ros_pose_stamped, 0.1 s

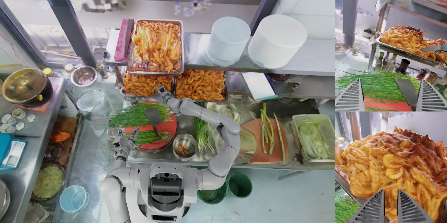R 662 88 382, 71 40 -57, 59 -79 17, 27. L 355 251 371, 93 -3 -38, 9 -95 30, 119. Camera -145 6 1602, 46 0 -89, 4 -100 2
right_pose: {position: {x: 0.6619, y: 0.0880, z: 0.3820}, orientation: {x: -0.830, y: -0.314, z: -0.456, w: 0.071}}
right_gripper: {position: 0.0266}
left_pose: {position: {x: 0.3550, y: 0.2510, z: 0.3708}, orientation: {x: 0.820, y: 0.122, z: 0.550, w: 0.099}}
left_gripper: {position: 0.1188}

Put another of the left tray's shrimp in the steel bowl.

right_pose: {position: {x: 0.6641, y: 0.0901, z: 0.3769}, orientation: {x: -0.830, y: -0.314, z: -0.454, w: 0.072}}
right_gripper: {position: 0.0265}
